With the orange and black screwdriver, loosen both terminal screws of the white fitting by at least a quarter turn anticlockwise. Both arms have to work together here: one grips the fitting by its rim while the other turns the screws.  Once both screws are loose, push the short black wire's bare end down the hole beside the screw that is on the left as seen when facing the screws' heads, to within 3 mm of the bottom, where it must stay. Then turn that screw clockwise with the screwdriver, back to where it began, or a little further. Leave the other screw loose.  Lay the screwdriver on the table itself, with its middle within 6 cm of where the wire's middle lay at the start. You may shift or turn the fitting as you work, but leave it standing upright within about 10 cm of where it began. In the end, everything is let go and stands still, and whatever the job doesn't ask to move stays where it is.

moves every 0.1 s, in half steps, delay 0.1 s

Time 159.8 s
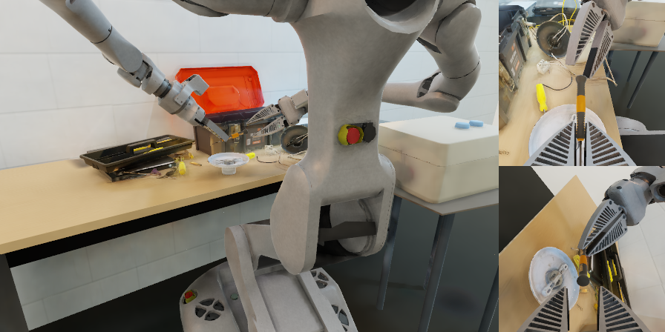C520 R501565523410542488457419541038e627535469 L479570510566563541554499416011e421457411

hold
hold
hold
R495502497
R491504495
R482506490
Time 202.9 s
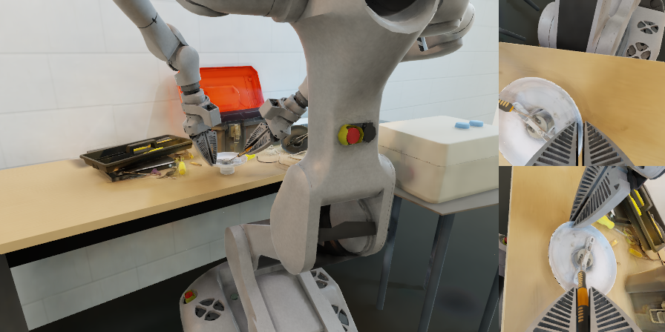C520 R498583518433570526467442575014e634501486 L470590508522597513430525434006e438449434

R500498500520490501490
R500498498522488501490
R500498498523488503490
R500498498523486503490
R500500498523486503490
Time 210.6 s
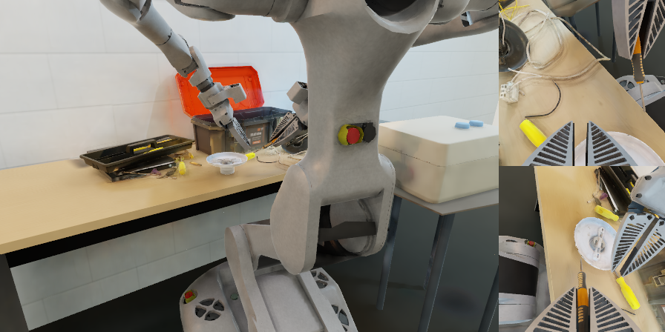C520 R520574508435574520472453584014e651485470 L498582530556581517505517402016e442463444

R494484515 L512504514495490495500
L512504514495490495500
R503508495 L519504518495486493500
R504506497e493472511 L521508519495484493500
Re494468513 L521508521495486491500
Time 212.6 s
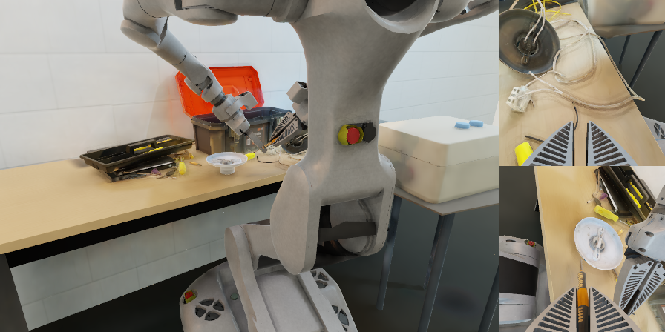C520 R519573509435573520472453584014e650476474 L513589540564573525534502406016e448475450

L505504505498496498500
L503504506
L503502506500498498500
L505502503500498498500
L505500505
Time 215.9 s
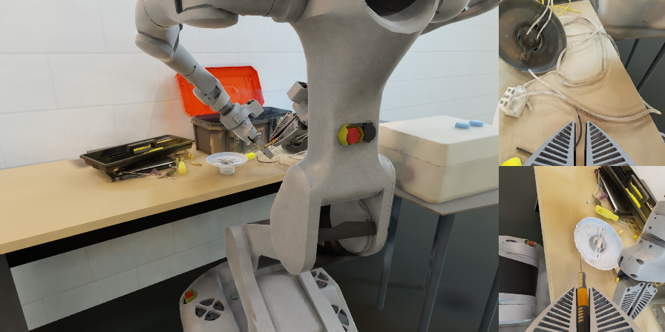C520 R519573510435573520472452583014e649475474 L519596544564572527541499409012e454482453

L510506503502500498500
L508506503
L506506501
L506506501
L506504501
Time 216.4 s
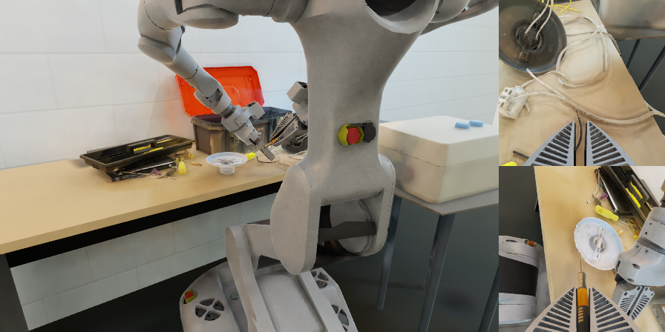C520 R519573510435573520472452583014e649475474 L520598545564571528541499409012e455484453

L506504503
L506504503
L506504501
L504504499
L504502501
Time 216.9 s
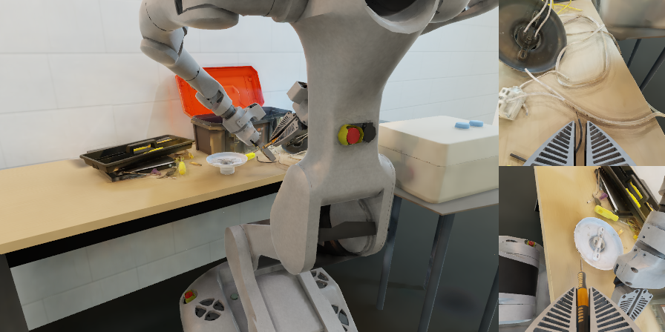C520 R519573510435573520472452583014e649475474 L521599545564571528541499409012e456485454

L504504501
L504502501
L504504499
L504504499
L502504498
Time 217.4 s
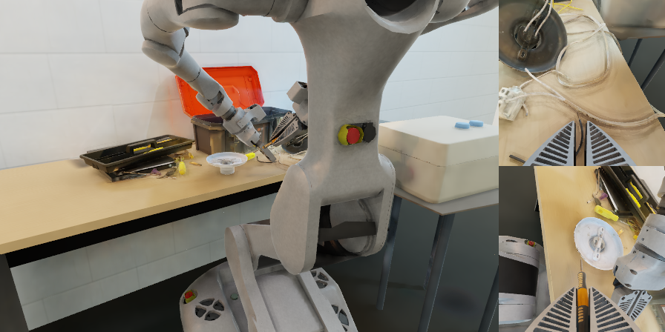C520 R519573510435573520472452583014e649475474 L521600546564571528541499409012e457485454

L502504498
L502506498
L500504500
L500504498
L502504498
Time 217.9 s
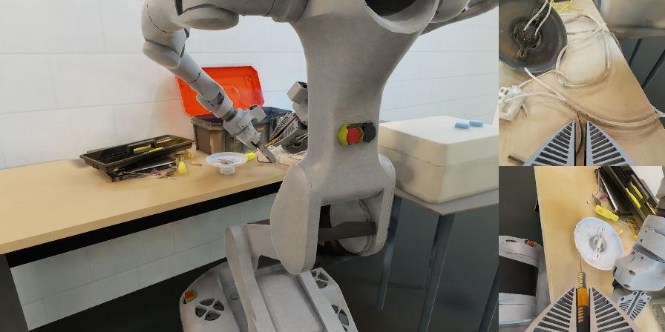C520 R519573510435573520472452583014e649475474 L521601546565571528541499409012e457486454

L502502498
L502502498
L501504496
L501504496
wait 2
L500504498
L500504498500500502488
L502504498500500502488
L500502498
L496502499
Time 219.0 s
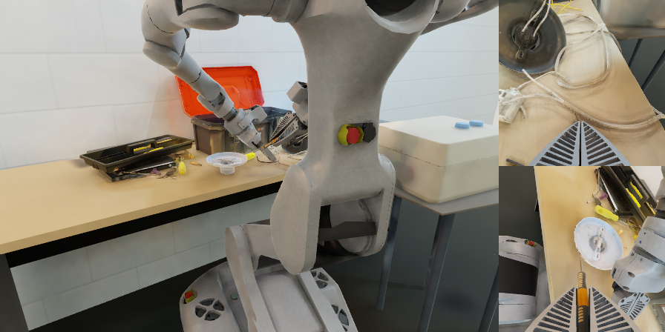C520 R519573510435573520472452583014e649475474 L522601546565571529541499409000e457486454

L496502499
L493498495
L489496491
L487484492504502501500
L489474495506504501500
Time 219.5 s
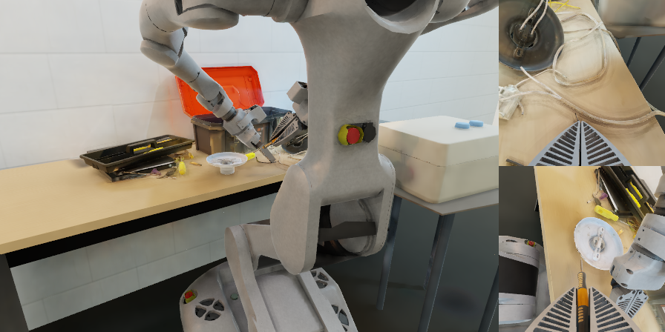C520 R519573510435573520472452583014e649475474 L521600544564571528540499409000e455485454

L492466499506506501500
L494464501510508503500
L496464499513510504500
L496462499515510504500
L496468503512508502500
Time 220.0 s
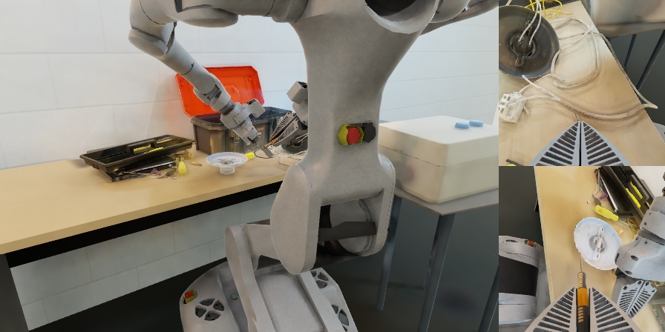C520 R519573510435573520472452583014e649475474 L519593542563572529533508406000e450479451

L494470501515512504500
L492470499519516507500
L494466497519516505500
L494464497519516505500
L492464497521516507500
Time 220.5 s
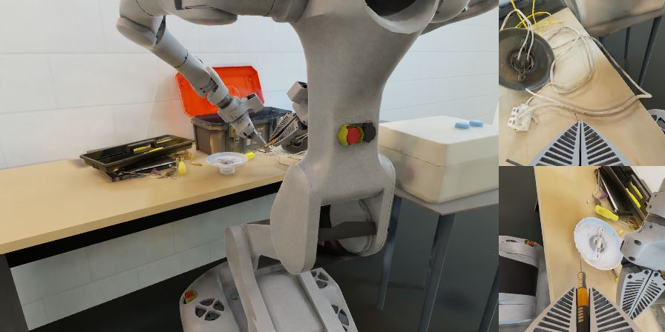C520 R519573510435573520472452583014e649475474 L516588541563572531521523405000e445473448

L494464497521516507500
L491466495521518509500
L489466493524522511500e473486478
L494472497519516505500e477492481
L491482493519516505500
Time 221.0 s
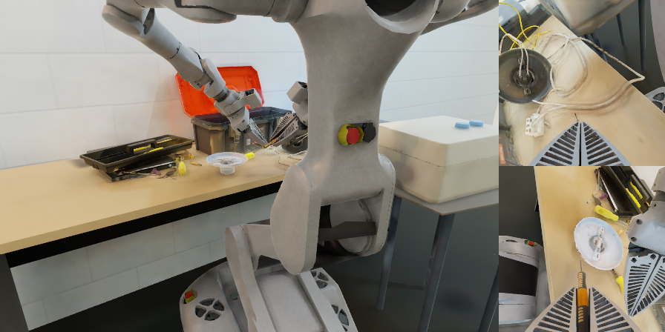C520 R519573510435573520472452583014e649475474 L513582540561572534504540408000e441469444

L486490488524522511500
L486482488526524512500
L486484488526524514500
L486482488528524514500
L486482486528524514500e476492473
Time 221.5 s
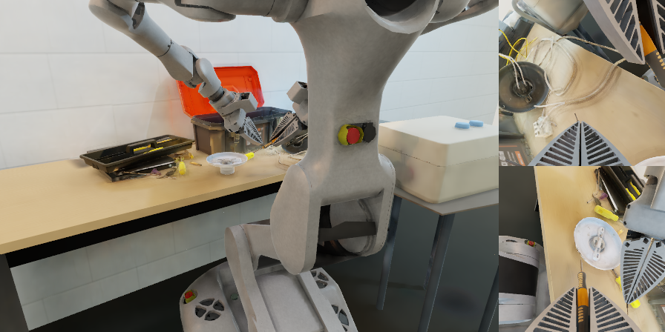C520 R519573510435573520472452583014e649475474 L509580537559572537479558422000e436466439

L486484486526524514500e476494473
L486486486524524513500
L486486486524524515500
L486486484526524514500
L488484486527524516500
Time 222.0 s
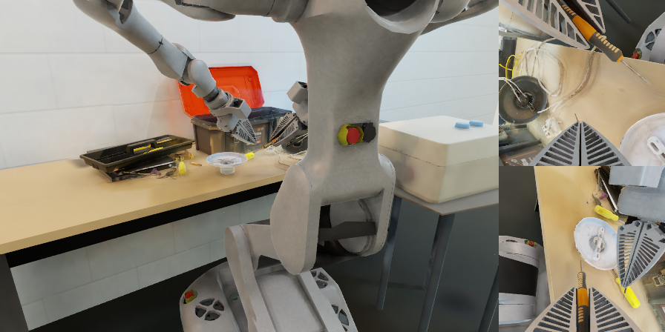C520 R519573510435573520472452583014e649475474 L504578534556572541456568441000e432464434

L486486484525524517500
L484484486525524517500
L482488486525524517500
L484488486525524517500
L484490486523522519500
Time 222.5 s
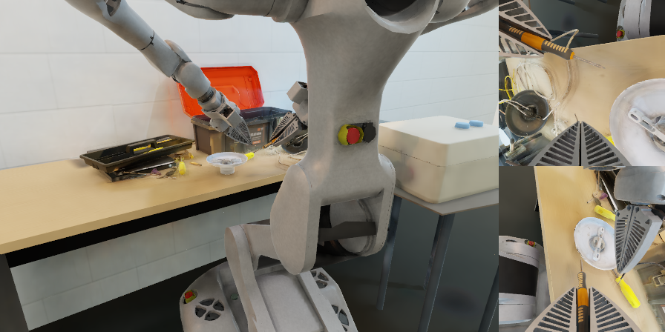C520 R519573510435573520472452583014e649475474 L500576529554572545435569469000e429461429

L480490487523522519500
L480490487525522519500e479502469
L480492487525522519500e479504467
L482492486523522519500
L482494484523522519500
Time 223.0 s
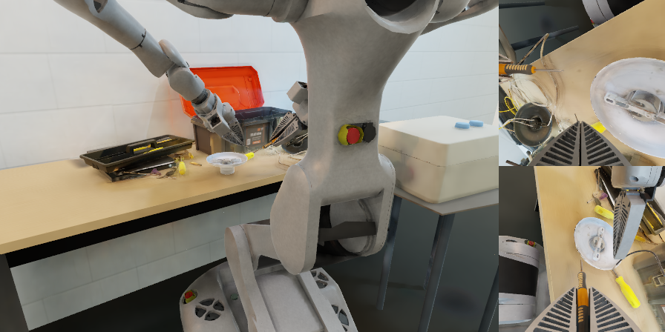C520 R519573510435573520472452583014e649475474 L494576524550572549418557500000e425460421

L482490486523522521500
L480492487523522521500
L482490488523522521500
L480492487521520521500
L482492486521520521500
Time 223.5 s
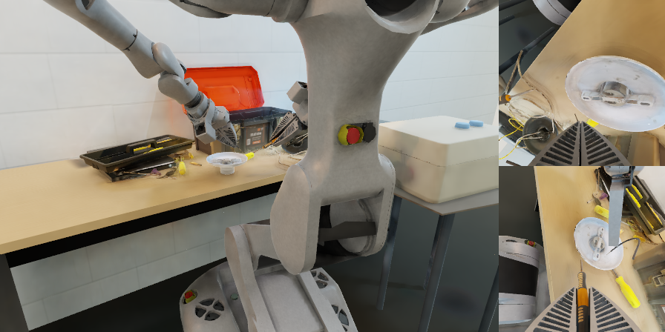C520 R519573510435573520472452583014e649475474 L489576520546571553411538525000e422459415

L482492486521522521500e485508466
L482492486521522521500e485510464
L482496484521520523500
L484498484519520524500
R493500509498502500490 L487492494519518522500
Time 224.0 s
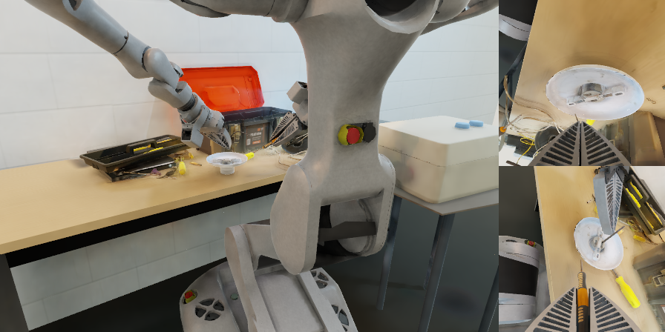C520 R519573510435573520472452583014e649475475 L485577516541570558413512548000e419461408

R486500516 L490492497517516520500
R486504514498502498490 L494494499514514514500
R489508510496502499490 L496494499510510511500
R490506512496502499490 L498496498507508509500
R490504514 L500496500507506509500
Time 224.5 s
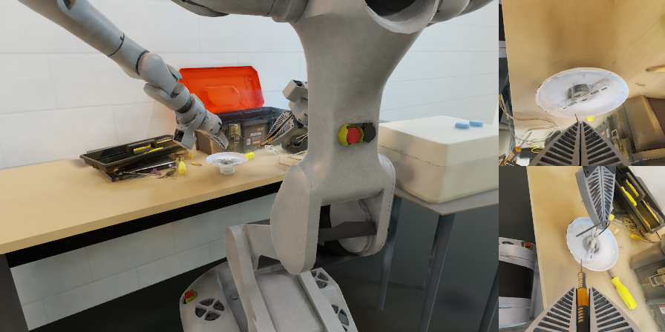C520 R516573513436574520474454585014e645473479 L483576514539569561419493559000e418461405

R489504510496500499490 L498498500507506509500
R491504509 L498498500507506507500
R493504507496500499490 L498498500505504507500
R494504503
R494502501 L500500500503504504500
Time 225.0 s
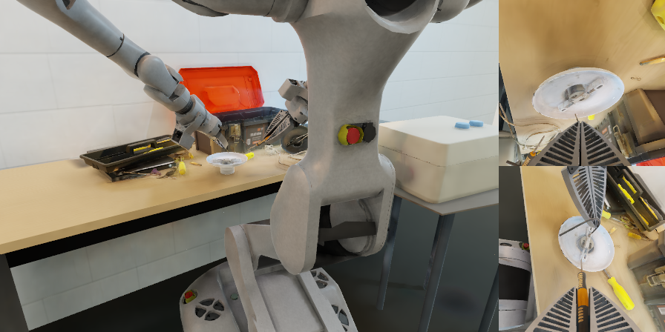C520 R514573517436575519474456586014e642472482 L482576514537568563423485562000e418461405

R494502501496502501490 L496506499503504506500
R494502503 L498506498503504506500
R495504505 L500504498503504504500
R494502503 L500504500503504504500
R494502503 L500504500503502504500
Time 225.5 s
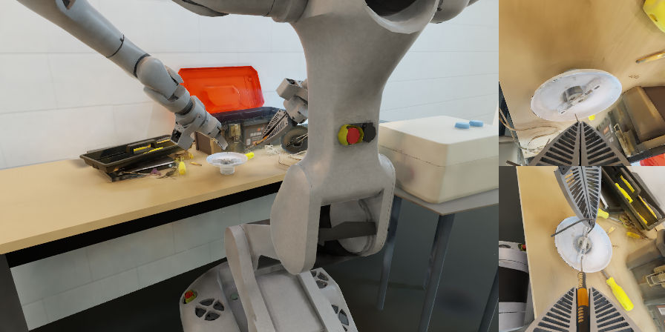C520 R513573518436575519475457587014e640471484 L482577514536568564426479564000e418461405

R496502501 L500506498503502504500
R496502501496500499490 L502504498
R496502501 L502504500502502502500
hold
R497502496 L502504500502502502500
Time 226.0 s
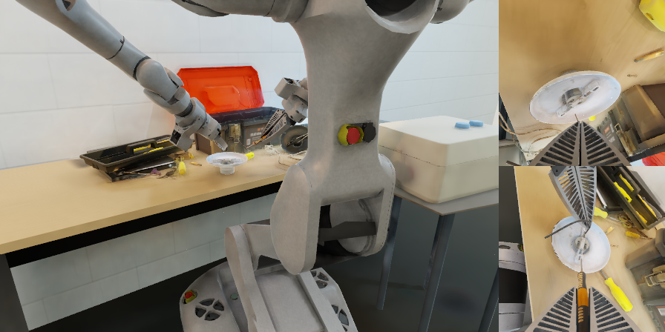C520 R512573519437575518475459588014e639471485 L482578513536567564428477565000e418461405

R497502496 L500504500
L500506500500500502500
L498506500501502504500
L500506500
L498508498502502502500
